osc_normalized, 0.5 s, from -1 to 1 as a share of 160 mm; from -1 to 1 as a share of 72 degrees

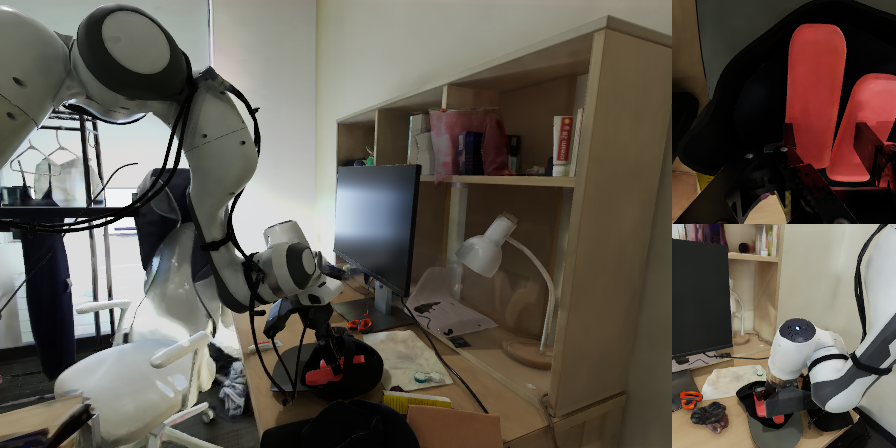R 614 84 56, 31 -18 -93, 49 87 -1, 48. Camera 225 -489 483, 55 82 -15, 83 -55 2

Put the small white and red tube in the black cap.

[-0.268, 0.458, 0.339, 0.005, 0.007, 0.171, -0.10]
